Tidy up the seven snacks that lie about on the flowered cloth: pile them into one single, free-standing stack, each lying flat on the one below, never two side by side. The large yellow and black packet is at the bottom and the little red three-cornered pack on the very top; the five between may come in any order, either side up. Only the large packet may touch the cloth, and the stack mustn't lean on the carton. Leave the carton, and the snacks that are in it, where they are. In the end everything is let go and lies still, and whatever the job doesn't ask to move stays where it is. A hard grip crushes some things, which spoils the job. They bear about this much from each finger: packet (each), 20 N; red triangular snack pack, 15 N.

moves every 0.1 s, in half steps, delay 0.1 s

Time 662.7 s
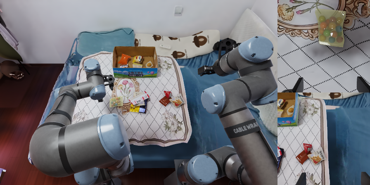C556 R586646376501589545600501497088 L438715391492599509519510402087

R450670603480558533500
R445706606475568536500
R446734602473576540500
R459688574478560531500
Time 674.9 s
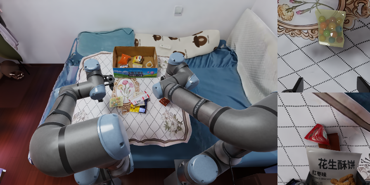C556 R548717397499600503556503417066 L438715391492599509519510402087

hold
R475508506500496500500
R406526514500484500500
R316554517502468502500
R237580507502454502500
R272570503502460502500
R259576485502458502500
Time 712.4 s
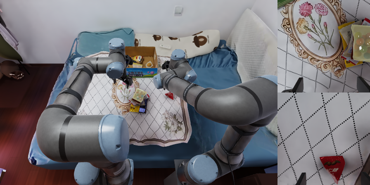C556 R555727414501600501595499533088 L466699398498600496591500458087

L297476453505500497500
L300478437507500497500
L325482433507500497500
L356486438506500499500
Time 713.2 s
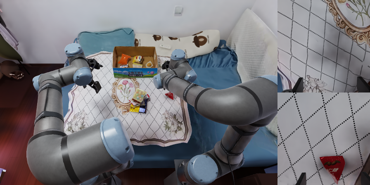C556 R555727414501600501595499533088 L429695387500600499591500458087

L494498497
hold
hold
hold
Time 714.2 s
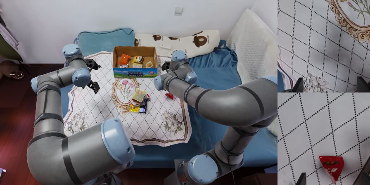C556 R556727413500600504590498543088 L427694386500600500591500458087

R519502485517428495500
R517502485517432495500
R514500488513448494500
R510500492511464496500
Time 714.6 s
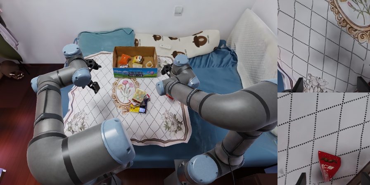C556 R558728412500599511574493567088 L427694386500600500591500458087

R505500495507478497500
R502498498504488499500
hold
hold
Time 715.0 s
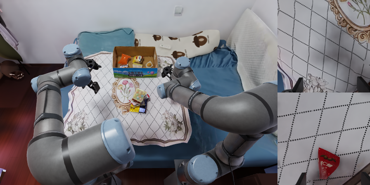C556 R559728411500599514565490575088 L427694386500600500591500458087

hold
hold
hold
hold
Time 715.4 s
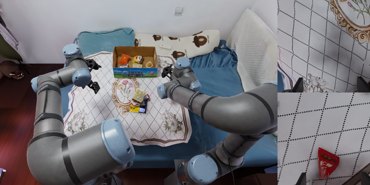C556 R559728411499599515565489576088 L427694386500600500591500458087

hold
R499538504
R498608510498500500500
R498644510
R501628506
R502594502
R502554498
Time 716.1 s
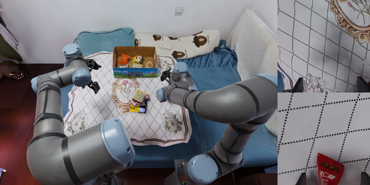C556 R559740412500599514565489576088 L427694386500600500591500458087

R502530498
R502516498
R502510498
R502506498
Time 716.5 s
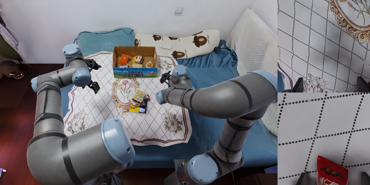C556 R559745412500599514565490576088 L427694386500600500591500458087

hold
hold
hold
hold
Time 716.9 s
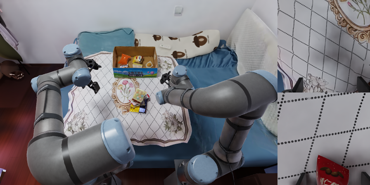C556 R559746412500599514564490576088 L427694386500600500591500458087

R500498500498500500474
R500500500498500500474
R498500502500500500474
R497500504
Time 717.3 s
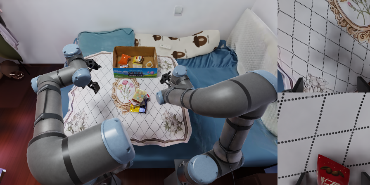C556 R559746412500599513564490576080 L427694386500600500591500458087

R497502504500500500489
R497502504
R500504502
R500504502
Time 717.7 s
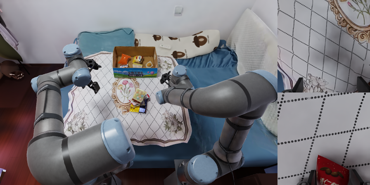C556 R559746412500599513564490576062 L427694386500600500591500458087

R500500500
hold
R500498498
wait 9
R500500500500500500492
R500500500500500500492
R500500500500500500492
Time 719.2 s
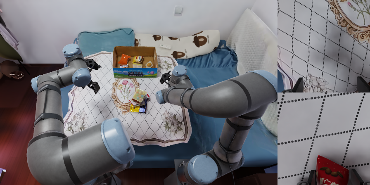C556 R559746412500599513564490576062 L427694386500600500591500458087

hold
hold
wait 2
R498500500500500500506
R500500500500500500506
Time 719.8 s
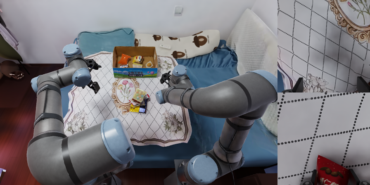C556 R559746412500599513564490576054 L427694386500600500591500458087

hold
hold
R500500500500500500494
R500500500500500500494
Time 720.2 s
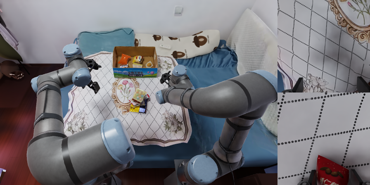C556 R559746412500599513564490576060 L427694386500600500591500458087

R500500500500500500494
hold
hold
hold
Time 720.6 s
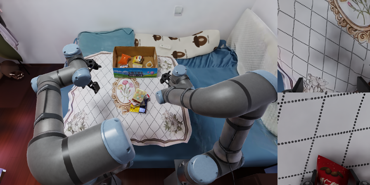C556 R559746412500599513564490576054 L427694386500600500591500458087

R500500500500500500506
R500500500500500500506
hold
hold
R500500500500500500494
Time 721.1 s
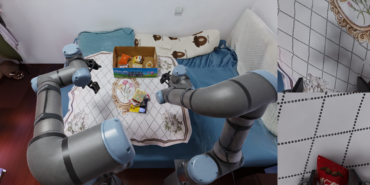C556 R559746412500599513564490576059 L427694386500600500591500458087

R500500500500500500493
R500500500500500500493
hold
hold
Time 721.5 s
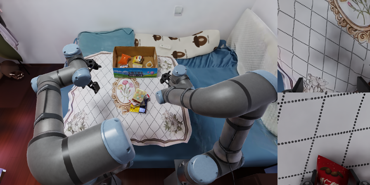C556 R559746412500599513564490576054 L427694386500600500591500458087

hold
hold
R500498500
R500496500
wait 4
R498486500
R496476499
R485450495488500490500
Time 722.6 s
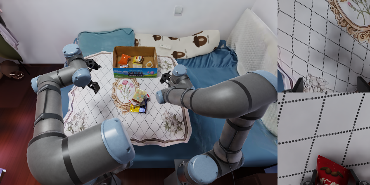C556 R559745412500599513564490576053 L427694386500600500591500458087

R475428492475498479500
R452400486475498479500
R430378480481498482500
R411366476488498490500
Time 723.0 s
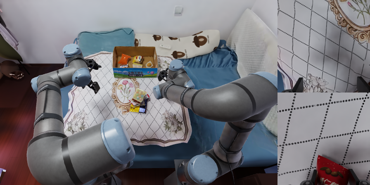C556 R556737411505600506564492577053 L427694386500600500591500458087

R395360474495500495500
R383360472
R408394478
R404396477
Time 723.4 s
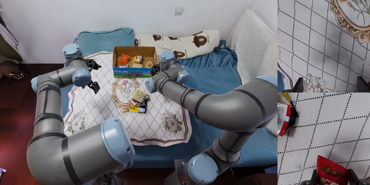C556 R544721408509600502563493577053 L427694386500600500591500458087

R399396476
R385390474
R406412480
R434438484
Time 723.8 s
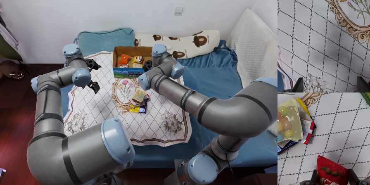C556 R532709405509600502563493577053 L427694386500600500591500458087

R461464491
R480482497
R490492498
R496496499
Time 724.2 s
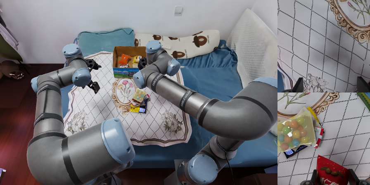C556 R526703404509600502563493577053 L427694386500600500591500458087

hold
hold
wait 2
R446530493498498498500
R345586469
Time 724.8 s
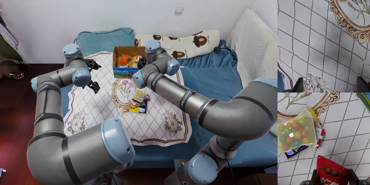C556 R525702404509600502563493577053 L427694386500600500591500458087

R295616452
R319604454
R370578463
R427548475
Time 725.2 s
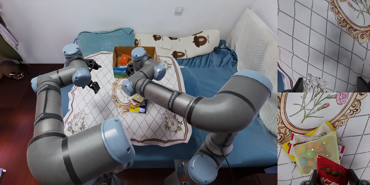C556 R504714399509600502563493578053 L427694386500600500591500458087

R466528486
R485516493
R494510497
R498508498
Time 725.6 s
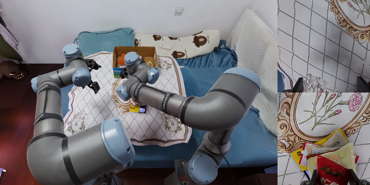C556 R500716398509600502563493578053 L427694386500600500591500458087

R502504498
hold
hold
hold
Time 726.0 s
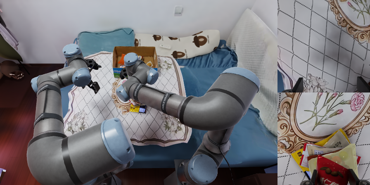C556 R499717397510600501562493578053 L427694386500600500591500458087

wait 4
R500500502
R498502502
R498506502
R498508500
R498510500
R498512500
R498512500
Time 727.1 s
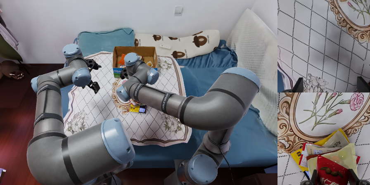C556 R500717398510600502562493578053 L427694386500600500591500458087

R498512500
R498512500
R498512500
R498512500
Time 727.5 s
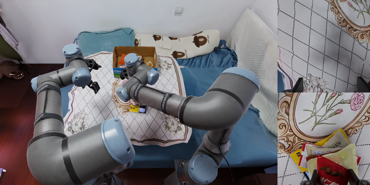C556 R500718398509600502562493578053 L427694386500600500591500458087

R498512500
R498512500
R498512500
R498510500
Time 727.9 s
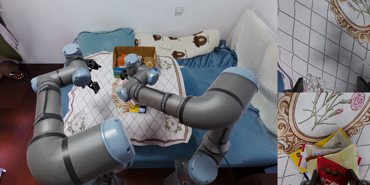C556 R500719398509600502562493578053 L427694386500600500591500458087

R498508500
R498506500
R498506500
R498504500
hold
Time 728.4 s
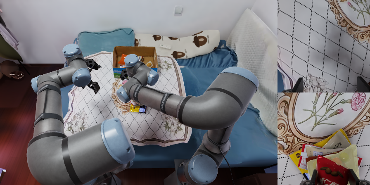C556 R500720398510600502562493578053 L427694386500600500591500458087

hold
hold
R500500500500498500535
R500498500500498500535
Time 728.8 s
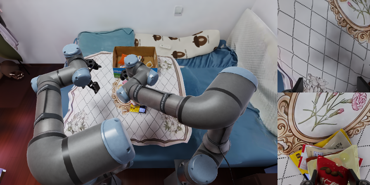C556 R499720398510600501562493578053 L427694386500600500591500458087

R500492500500498500535
R502488500500500500534
R502468500500500500520
R500448502
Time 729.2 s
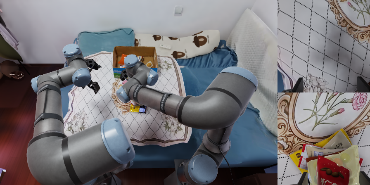C556 R500720397510599501562493578086 L427694386500600500591500458087

R500420502
R500400502
R500384502
R500374500
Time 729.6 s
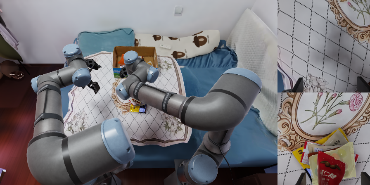C556 R499713397510599501562493578088 L427694386500600500591500458087

R500400500
R500430500
R500458500
R500476500
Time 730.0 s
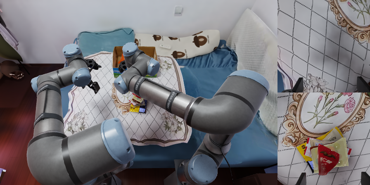C556 R499701397510599501562493578088 L427694386500600500591500458087

R500486500
R500490502
R500492502
R500494502
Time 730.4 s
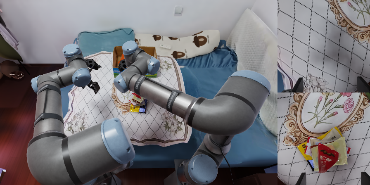C556 R499699397510599501562493578088 L427694386500600500591500458087

hold
hold
hold
hold
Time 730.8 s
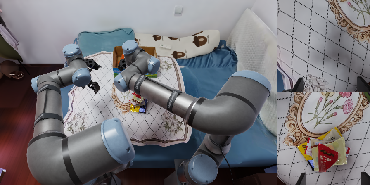C556 R499698398510600501562493578088 L427694386500600500591500458087

hold
hold
hold
hold
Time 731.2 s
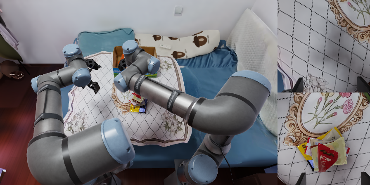C556 R499698398510600501562493578088 L427694386500600500591500458087

hold
hold
hold
hold
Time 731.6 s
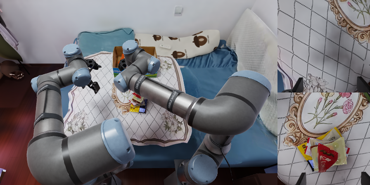C556 R499698398510600502562493578088 L427694386500600500591500458087

hold
hold
hold
hold
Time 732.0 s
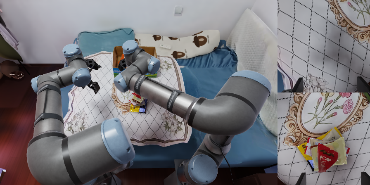C556 R499698398510600501562493578088 L427694386500600500591500458087

done
